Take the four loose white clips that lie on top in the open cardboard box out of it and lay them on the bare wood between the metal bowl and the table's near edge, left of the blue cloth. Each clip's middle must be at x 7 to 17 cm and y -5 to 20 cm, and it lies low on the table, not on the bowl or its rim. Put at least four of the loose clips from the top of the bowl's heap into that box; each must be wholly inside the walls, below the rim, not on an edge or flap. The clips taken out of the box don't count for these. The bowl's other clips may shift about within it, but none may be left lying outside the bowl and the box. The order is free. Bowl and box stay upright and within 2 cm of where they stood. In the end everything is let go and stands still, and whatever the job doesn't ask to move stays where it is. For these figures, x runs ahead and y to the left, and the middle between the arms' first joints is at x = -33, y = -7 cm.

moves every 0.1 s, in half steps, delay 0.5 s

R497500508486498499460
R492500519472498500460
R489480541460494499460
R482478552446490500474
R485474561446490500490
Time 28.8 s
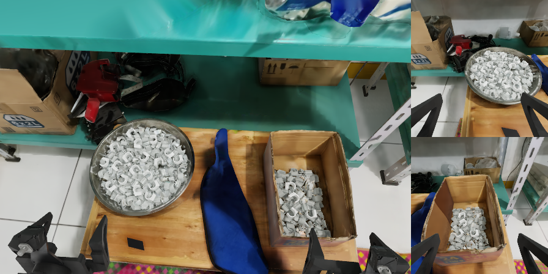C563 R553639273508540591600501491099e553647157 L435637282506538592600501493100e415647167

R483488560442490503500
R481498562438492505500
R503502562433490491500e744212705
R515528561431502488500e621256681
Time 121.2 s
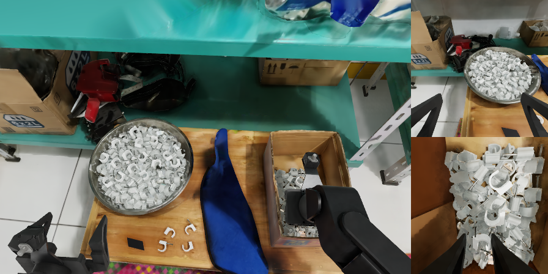C563 R541669290487598518599514495032e588602220 L435637282506538592600501493099e415647167

R509388517
R500370526508498499500
R492374527510496499500
R450416528512490499500
R418452533512488499500
R380490532510482499500
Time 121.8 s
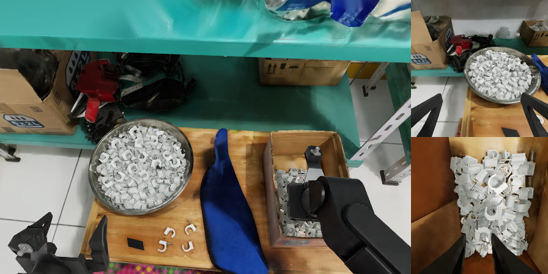C563 R541661291488598515599513494032e588598222 L435637282506538592600501493099e415647167

R365510537512480497500
R381520540512484495500e410502552
R391522543514484495500e409500544
R391524543514484495500
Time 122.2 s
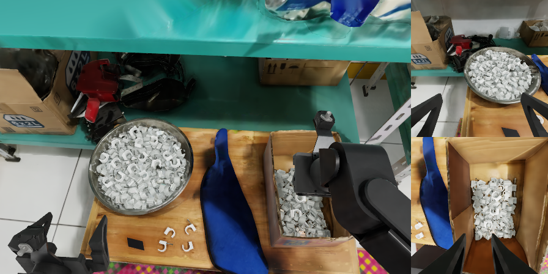C563 R538640298488597521599513497032e588589228 L435637282506538592600501493099e415647167

R389530541513484493500
R391534539513482491500
R395534543515484491500
R421542539513490493500
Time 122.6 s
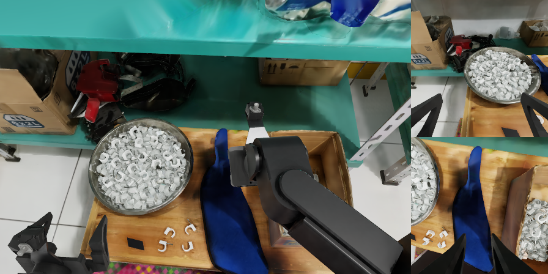C563 R511642305486595528599511512032e570590238 L435637282506538592600501493099e415647167

R442552529507492493500e414512501
R485558517503498494500
R506564501496506498500
R513556493494506500500
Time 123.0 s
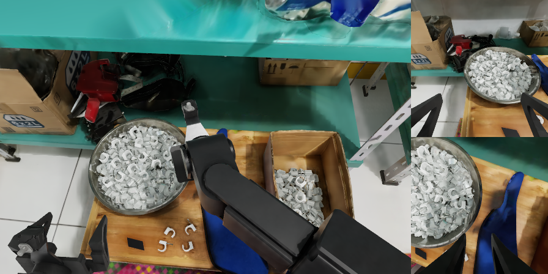C563 R485647313484592536596505528032e550591244 L435637282506538592600501493099e415647167

R512540497
R500518496
R496510494
R498508494
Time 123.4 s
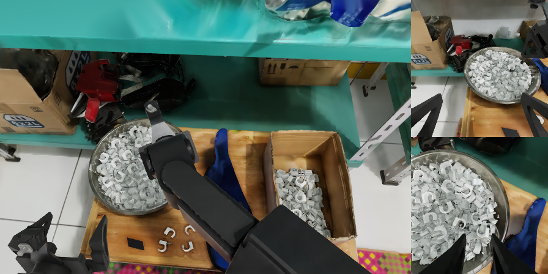C563 R473654319484589543593499536032e534592246 L435637282506538592600501493099e415647167

R498508494
R498508494
R498508494
R498506496
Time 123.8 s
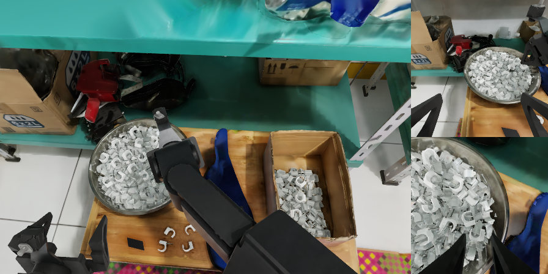C563 R475660319486590542594499534032e532594245 L435637282506538592600501493099e415647167

hold
hold
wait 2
R500506500
R500512500
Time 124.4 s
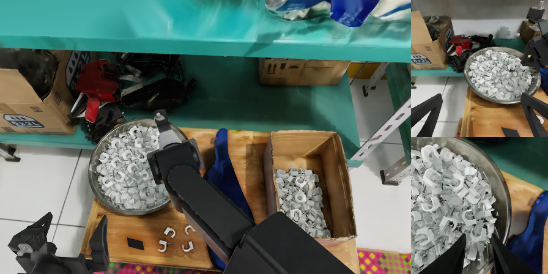C563 R475660319486590541594500533032e532595245 L435637282506538592600501493099e415647167

R500518498
R500520496
R502518498
R502516500
R502514500
R502512498
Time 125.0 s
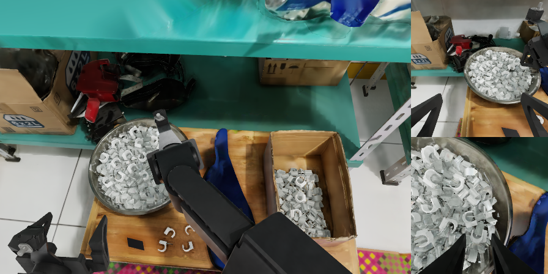C563 R475661319485590542594500533032e531595245 L435637282506538592600501493099e415647167

R502508498
R502504498
R500502500500500498476
R500502500500500498476
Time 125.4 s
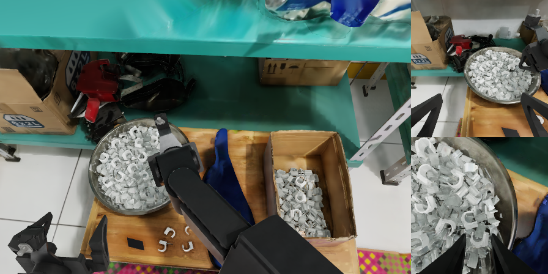C563 R475665319485590541594500533032e530596244 L435637282506538592600501493099e415647167

R502502500500500500487
R502502500500498500487
R502502500500498498487
R506502500
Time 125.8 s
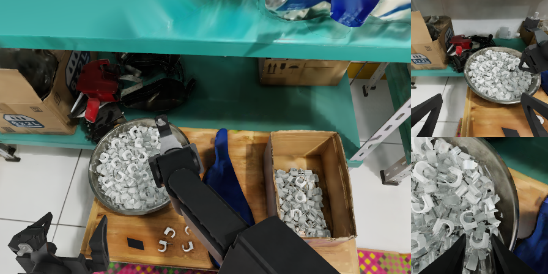C563 R475666319485590541594500533027e529596244 L435637282506538592600501493099e415647167

R504500500
hold
hold
hold
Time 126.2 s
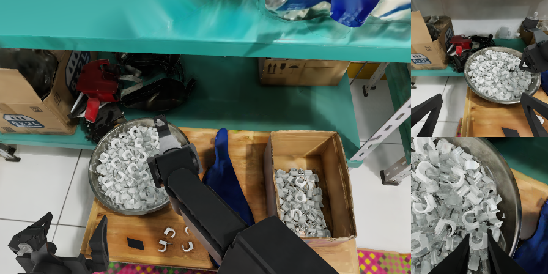C563 R474666319485590541594500534021e529596244 L435637282506538592600501493099e415647167

R502488502
R502476502
R518448503500504500490
R532424501500506500490
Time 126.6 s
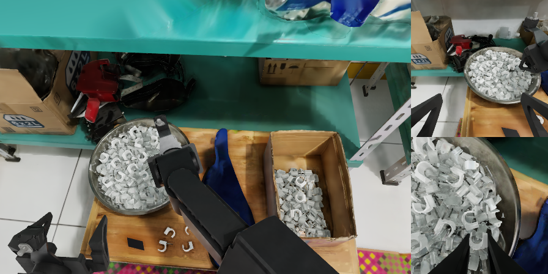C563 R474666319485590541594500534021e529596244 L435637282506538592600501493099e415647167

R568410496498510496490
R589410487494516495490
R604424477491520493490
R608434469491520491490
R606440469493518491490
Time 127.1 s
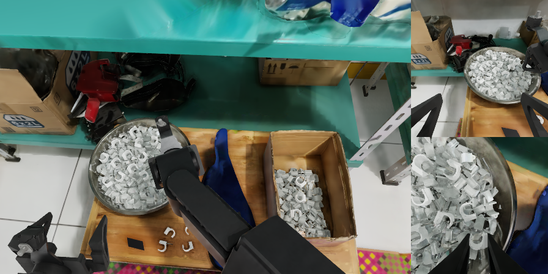C563 R477663316488592537595499531021e533596244 L435637282506538592600501493099e415647167

R610442471495516490490
R614450471495516490490
R618456468497514490490
R622466468499512492490
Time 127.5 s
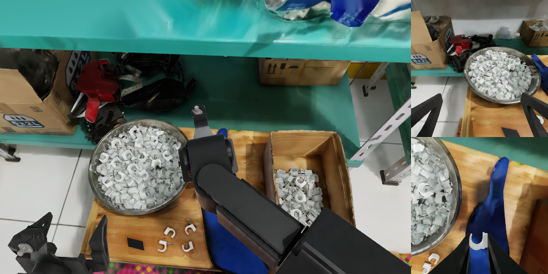C563 R500650309502596527599495513021e553591244 L435637282506538592600501493099e415647167

R622470466499510492490e593452464
R610500467500508494490e579464463
R594520470503504494490
R557564467
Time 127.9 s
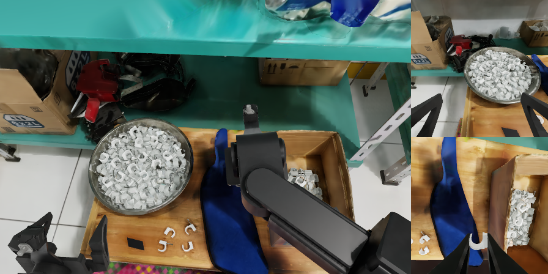C563 R521644303511598519599489501021e568586241 L435637282506538592600501493099e415647167

R529604463
R509602467494500500490e497548484
R511574485e491532493
R511540507
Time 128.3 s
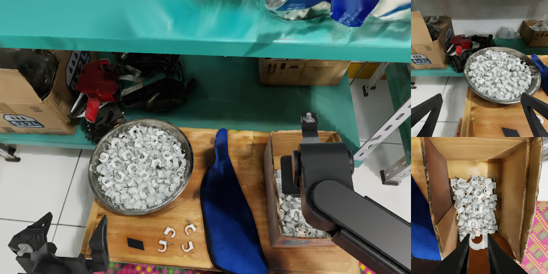C563 R545642296518597517598483493021e584581234 L435637282506538592600501493099e415647167

R499532506
R492530501
R492520503
R495510508
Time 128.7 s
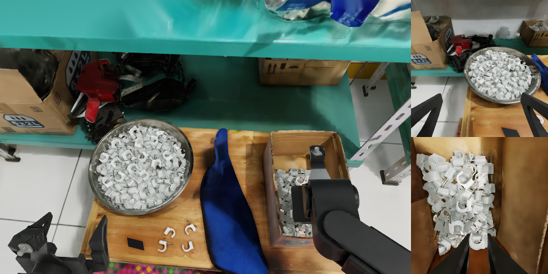C563 R551661289518597515598482494021e587589229 L435637282506538592600501493099e415647167

R495506506
R492504505
R490500505
R491496507500502504514
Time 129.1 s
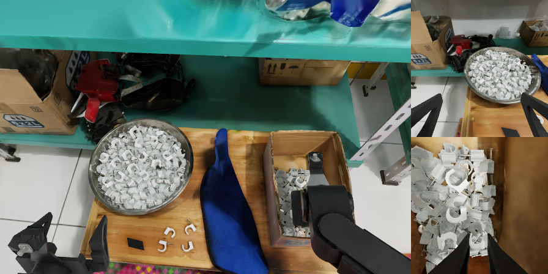C563 R552667289520597516598481494021e586592228 L435637282506538592600501493099e415647167

R491496507500502504512
R493496507502502504510
R494498504
hold
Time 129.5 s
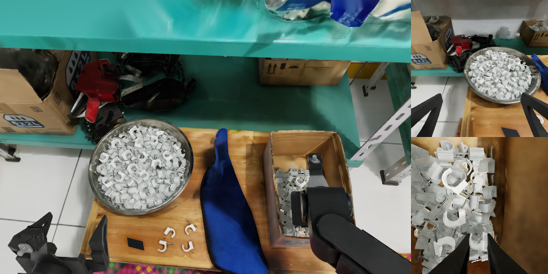C563 R552669289520597516598481494021e585593228 L435637282506538592600501493099e415647167

hold
hold
hold
hold
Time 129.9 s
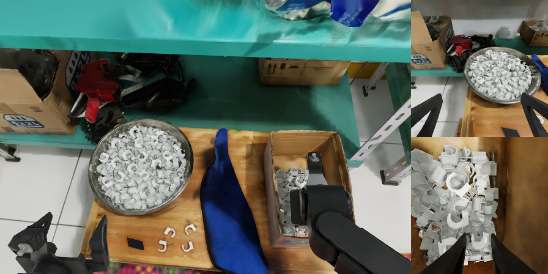C563 R551669290519597516598482493031e585593228 L435637282506538592600501493099e415647167

hold
R502480504
R507460507
R499412518
R493368531
R490348525510494497528
R492362501506496498528
R498410476504494498516
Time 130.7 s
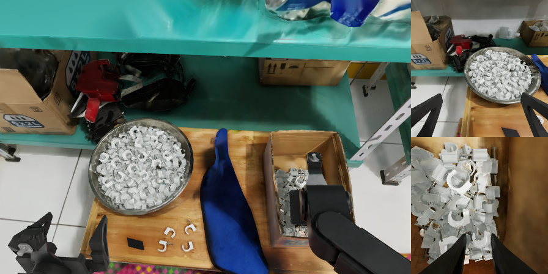C563 R551669289518597514598483492031e585592229 L435637282506538592600501493099e415647167

R504442470504494498500e526438496
R508474475e518456497
R514480495503496494500
R510488499
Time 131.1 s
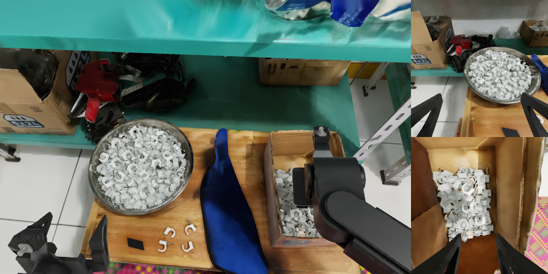C563 R548646293517598514598484491050e587581232 L435637282506538592600501493099e415647167

R508490497
R510490497
R508490497
R510492499
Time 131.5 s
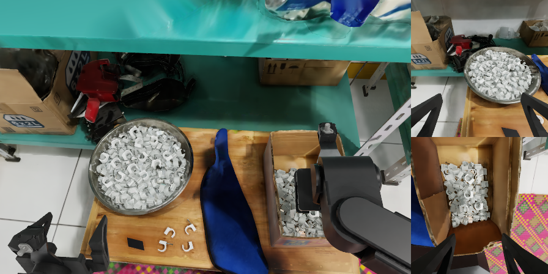C563 R547637288517597514598484492058e590573232 L435637282506538592600501493099e415647167

R506494501
R504498500
hold
hold
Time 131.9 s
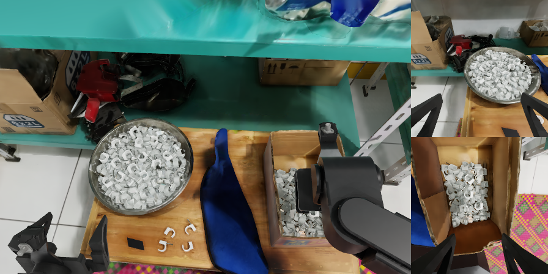C563 R547637288517597515598484492058e590572232 L435637282506538592600501493099e415647167

hold
hold
hold
hold
hold
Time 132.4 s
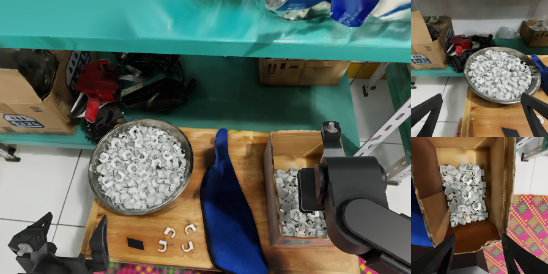C563 R548636288518597515598483492058e591572232 L435637282506538592600501493099e415647167

hold
hold
hold
hold
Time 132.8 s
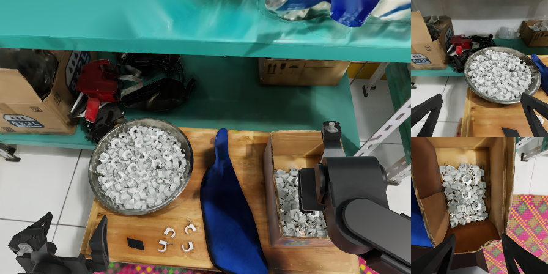C563 R548636288518597515598483492058e591571232 L435637282506538592600501493099e415647167

hold
hold
hold
hold
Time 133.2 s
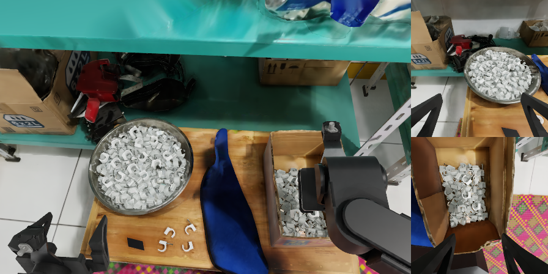C563 R548636288518597515598483492058e591571232 L435637282506538592600501493099e415647167

done
